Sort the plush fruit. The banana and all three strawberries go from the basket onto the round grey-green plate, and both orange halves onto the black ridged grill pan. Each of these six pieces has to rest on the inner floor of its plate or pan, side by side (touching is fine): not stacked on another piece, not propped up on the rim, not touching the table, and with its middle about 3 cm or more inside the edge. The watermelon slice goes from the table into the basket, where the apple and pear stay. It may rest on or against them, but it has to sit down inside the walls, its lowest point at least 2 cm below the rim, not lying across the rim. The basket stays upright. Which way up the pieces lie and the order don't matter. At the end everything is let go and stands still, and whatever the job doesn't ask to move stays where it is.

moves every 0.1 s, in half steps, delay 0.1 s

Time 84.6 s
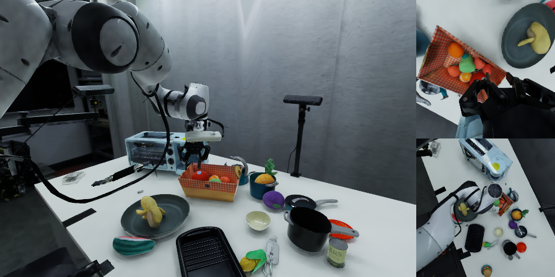C515 R479589457486599501406487467055e444477353

R512510512
R511514510
R506520514
R507518512
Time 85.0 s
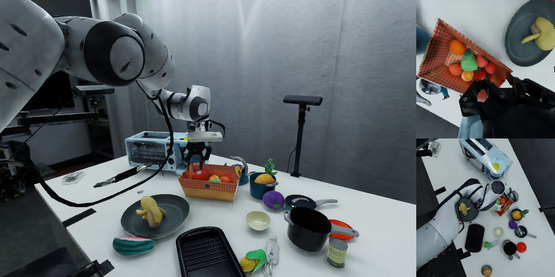C515 R480592460486599500406487468055e445482357

R508510511496502498500
R507510508
R505514512
R505514509
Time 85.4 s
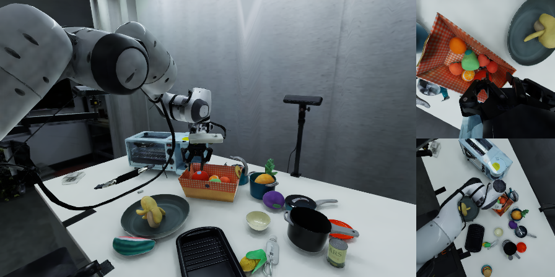C515 R481594462486599499406486469055e446486359

R505506504
R504502502
hold
hold
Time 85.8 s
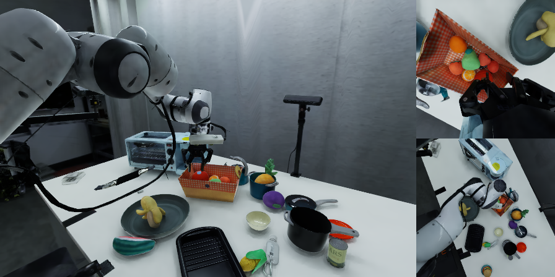C515 R481595463486599499406487469055e446488360

hold
hold
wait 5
R496528500
R493556501
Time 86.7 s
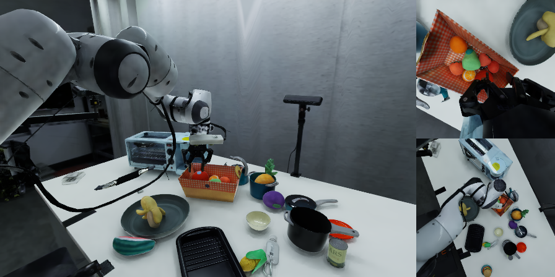C515 R481596463487599498406487469055e446488361

R492568503
R495554502
R496532500
R498518499
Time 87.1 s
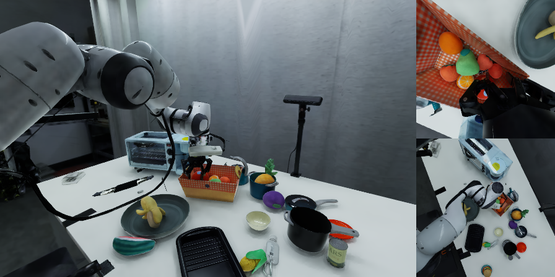C515 R480608463487599498406487469055e447493363

R497518501
R497518501
R497520501
R498518499
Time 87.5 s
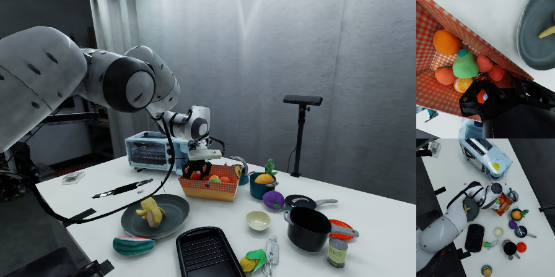C515 R479612463487599498406487469055e447495364

R500514500
R498514499
R498518499
R498516499
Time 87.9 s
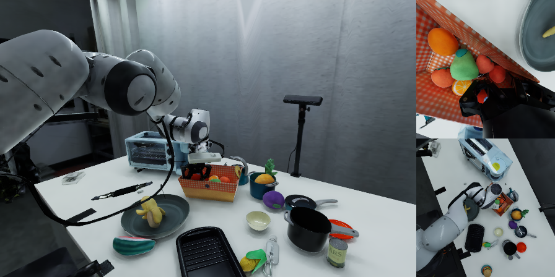C515 R479615463487599498406487469055e447497364

R500508500
hold
hold
hold
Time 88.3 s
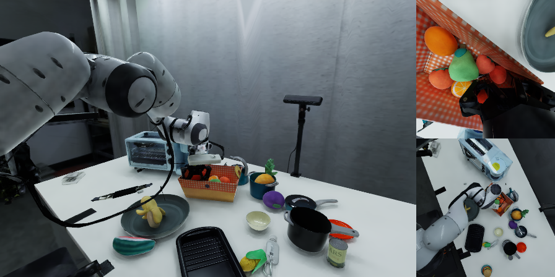C515 R479616463487599498406487469055e447497365

R500502500500502500460
R500502500500502500460
R500502500501500498460
R500502500501500498460
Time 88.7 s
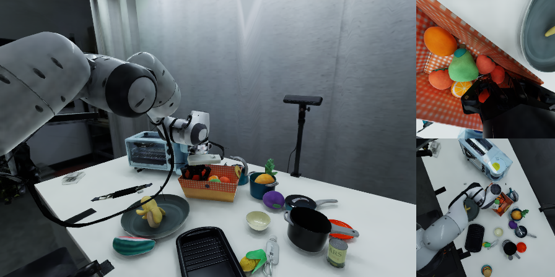C515 R479616463487599498406487469041e447497365

R501500498500500500460
R501500498500500500460
R500486496500500500460
R500472491
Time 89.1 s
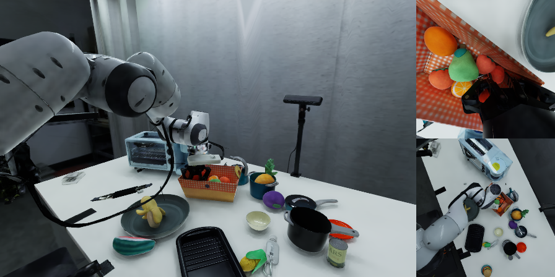C515 R479616463488599499406488469040e447496364

R502446492
R503432495
R505410498
R507398499
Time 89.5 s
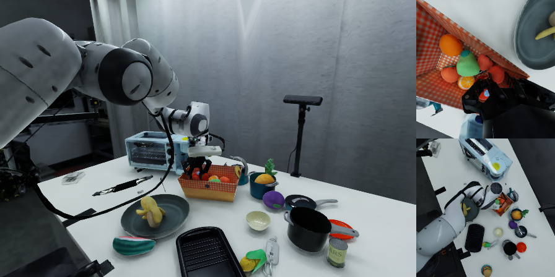C515 R481602462488599499405488469040e446488361

R495400482
R483414467
R466460450
R460492445500500500490
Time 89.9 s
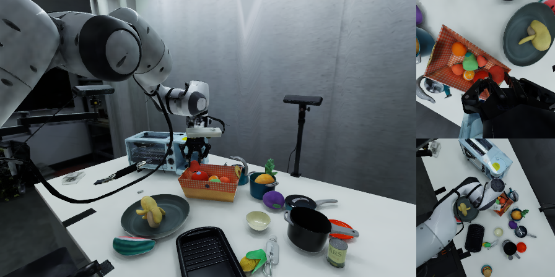C515 R479585456488599498406488469040e443477355

R456522445
R458526450503502499490
R460528454
R462532455
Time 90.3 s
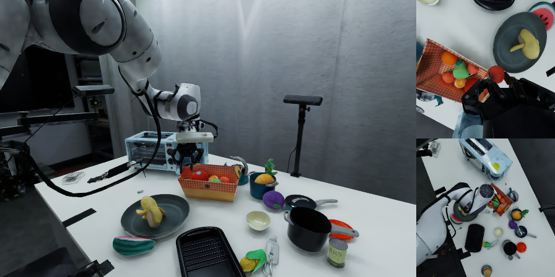C515 R471589446488599498405488470040e440470349

R461538456
R462540459501502498490
R465542463
R467544464
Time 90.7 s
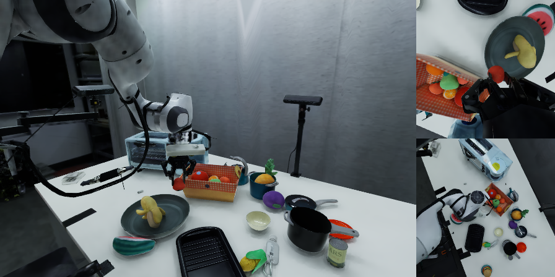C515 R463599436489599498405489471040e438466346

R481526480
R486526487
R487528489
R483538485
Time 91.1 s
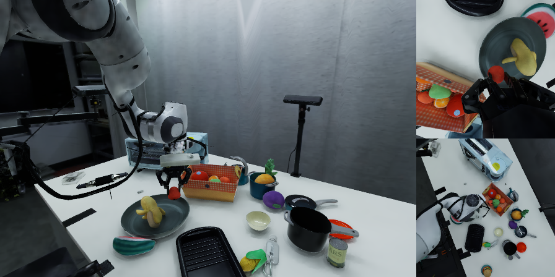C515 R460605432489599499405489471040e437466346

R490522493
R497512501
R498514504
R495522502
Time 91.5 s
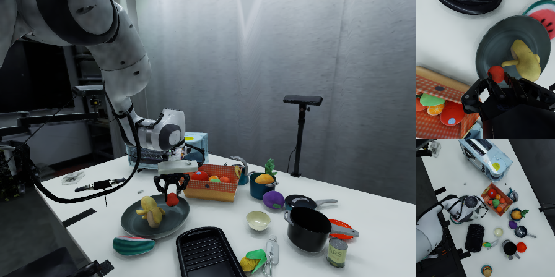C515 R458610431489599499405489471040e438467347

R496520503
R498514504
R498512504
R498514504
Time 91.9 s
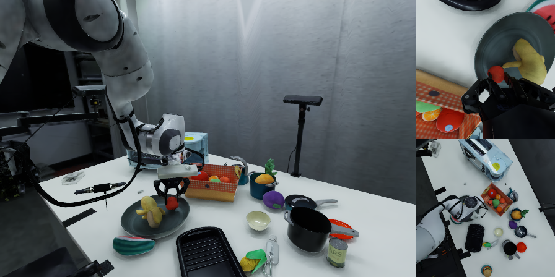C515 R458614431489599499405489471040e439469349

R496514503
R499506502
hold
hold
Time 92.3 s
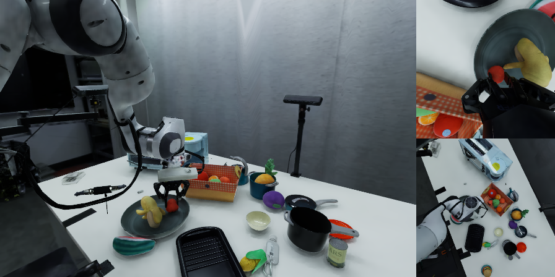C515 R458616431489599499405489471040e440470350

hold
hold
R497498501500500500526
R497498501500500500526
R500480500500500500526
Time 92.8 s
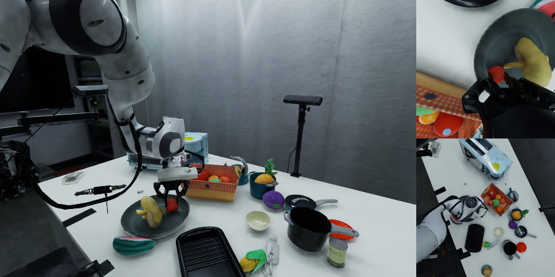C515 R458616431489599499405489471046e439470349

R504462500500500500519
R507438504498502499511
R511428505498504499500
R517442520498518495500
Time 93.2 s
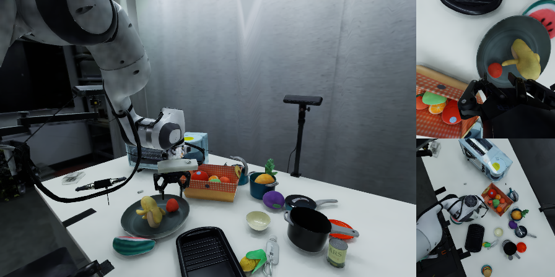C515 R459606432490600498405490472065e437467347

R525460530496528489500
R525480535496530485500
R525482535496530485500
R526484528496530485500
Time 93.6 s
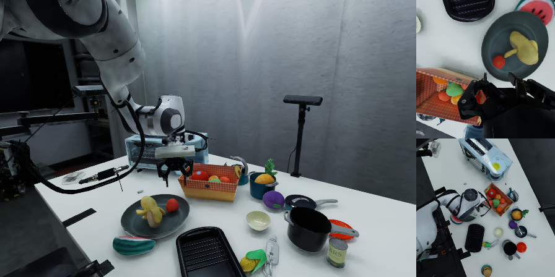C515 R464598438498600498400498492065e433465347

R528486529496530485500
R524488532499530484500
R525488530499530484500
R526490528501530485500
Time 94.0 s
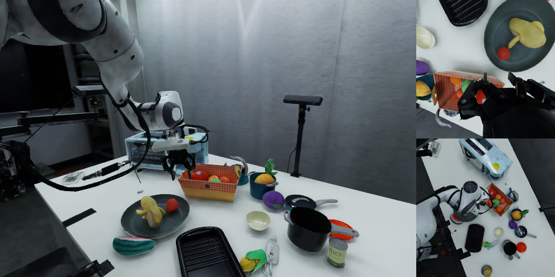C515 R470594444510599495402511518065e430467352

R525492530501530485500
R526492533501530485500
R528490534501530485500
R530494535503526486500
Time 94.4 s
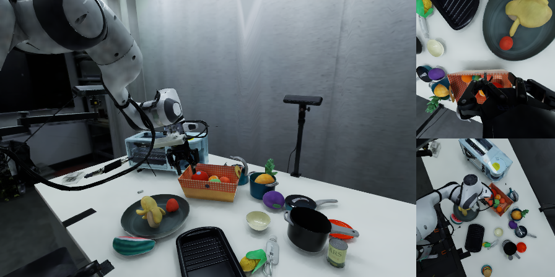C515 R475591451519598493411521540065e428470356

R528498529503522486500
R522500524503518490500
R518504518501512494500
R516508512502506496500
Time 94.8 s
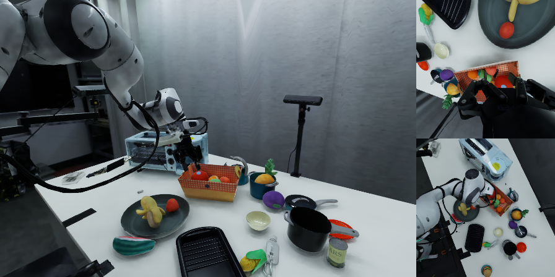C515 R480591456526596492418526551065e427473360

R514510512502504496500
R510508512502504496500
R510506512499504497500
R511508510499504497500
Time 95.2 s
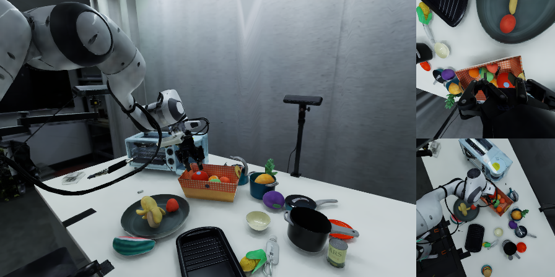C515 R482592458528596492421528555066e428476362

R511508510501504498500
R506506505
R503502504
hold
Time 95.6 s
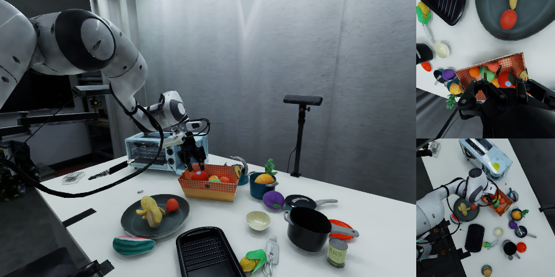C515 R484593459529595492422528556066e428478364

hold
hold
hold
hold
hold
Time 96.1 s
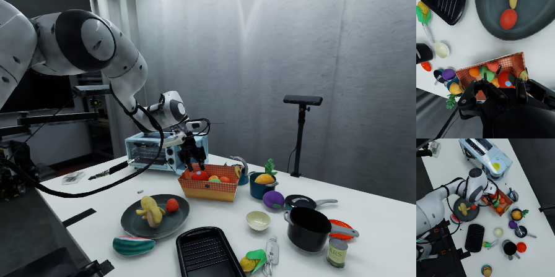C515 R484593459528595492422528556066e429479364

hold
R507524499
R513548495
R520564496499498502500
R520560496
R517546497
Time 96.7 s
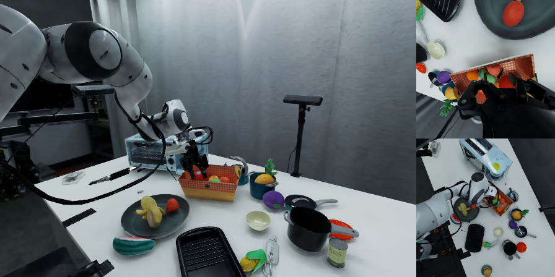C515 R487603458528596491422528555066e430483366

R512540497
R510532498
R506516501
R506514501
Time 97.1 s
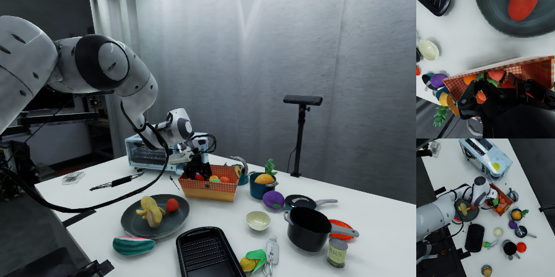C515 R489612457528596491421528555066e432488368

R505514498
R508518497
R507516499
R504512500
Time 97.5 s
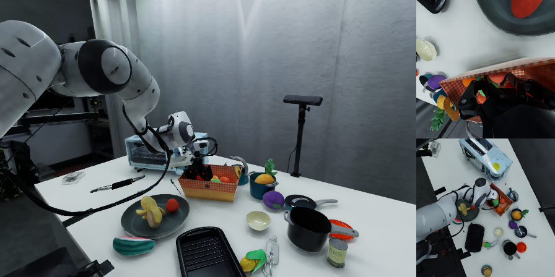C515 R490614457528596491421528555066e433490369

R504514500
R505514498
R504508500
hold
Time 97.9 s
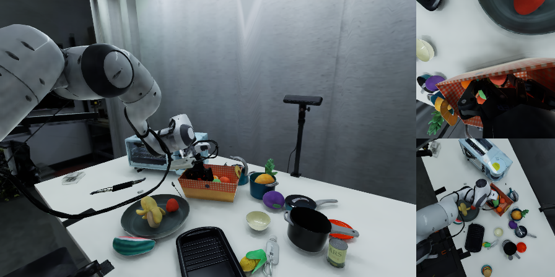C515 R491617457528596491421528555066e433492370

hold
hold
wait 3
R501502498498500499460
R501502498498500499460
